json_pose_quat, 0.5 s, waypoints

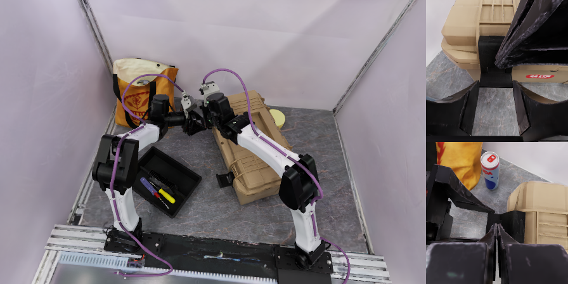R 461 88 221, 77 42 -48, 48 -88 1, 0. L 460 108 174, 39 -90 -22, -92 -40 2, 50. Camera -144 30 953, 55 3 -84, 9 -100 3
{"right": {"position": [0.461, 0.088, 0.221], "rotation": [0.124, -0.832, -0.216, -0.496], "gripper": 0.000}, "left": {"position": [0.460, 0.108, 0.174], "rotation": [0.350, 0.657, -0.420, 0.519], "gripper": 0.050}}

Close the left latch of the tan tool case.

{"right": {"position": [0.465, 0.076, 0.208], "rotation": [0.122, -0.831, -0.211, -0.499]}, "left": {"position": [0.461, 0.109, 0.171], "rotation": [0.347, 0.657, -0.421, 0.521], "gripper": 0.048}}
